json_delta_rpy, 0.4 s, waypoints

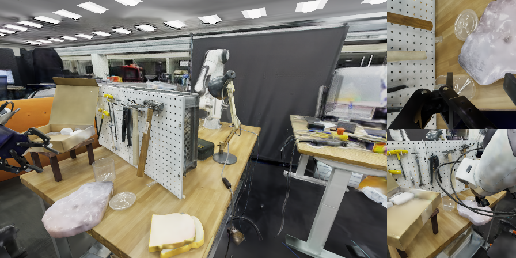R 338 204 187, 56 -50 -66, -68 18 -71, 65. Camera 147 -439 464, 84 45 -30, 48 -88 3

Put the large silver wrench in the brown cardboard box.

{"arm": {"position": {"x": 37.5, "y": -5.2, "z": 71.5}, "rotation": {"roll": -8.4, "pitch": 8.2, "yaw": 19.4}, "grip": 0.62}}
